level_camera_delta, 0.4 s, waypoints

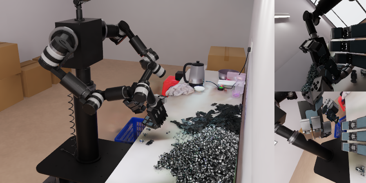R 63 696 1655, -69 -2 72, 9 -99 7, 83, tips -110 -53 139, -136 -144 136, -112 -166 136, -87 -185 129. L 63 709 1681, 60 -13 -79, -78 13 -62, 20, tips -111 69 129, -104 106 122, -69 110 122, -48 130 115. Camera 907, 0 34 94, 100 0 0

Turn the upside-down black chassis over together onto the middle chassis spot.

R492500509500500501499t500499500m500500500r499499500 L500500500500500500499t500500500i500500501m500500500r500500500
